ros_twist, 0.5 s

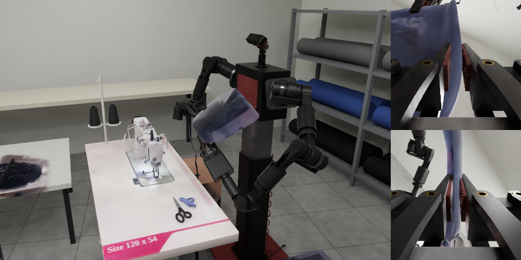R 325 145 376, -6 98 18, 60 -11 80, 8. L 411 312 297, 17 -84 51, 90 -8 -42, 12. Camera 936 1678 870, -32 -88 -34, -94 34 0

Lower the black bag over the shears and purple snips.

right_twist: {linear: {x: -0.025, y: -0.013, z: 0.013}, angular: {x: -0.12, y: -0.67, z: 0.01}}
right_gripper: {position: 0.000}
left_twist: {linear: {x: 0.021, y: -0.022, z: 0.060}, angular: {x: -0.12, y: -0.68, z: 0.00}}
left_gripper: {position: 0.000}
